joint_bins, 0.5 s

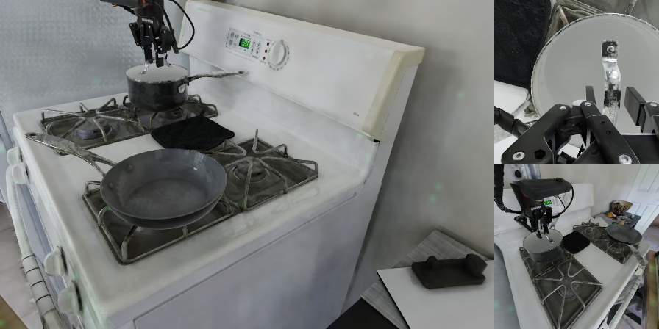R joints 10 31 18 -83 -11 114 24, 644 290 155, 0 0 -100, -9 100 0, 36. Camera 68 -462 412, 68 50 -53, 62 -79 5

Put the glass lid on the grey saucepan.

130 122 131 161 129 89 126 140
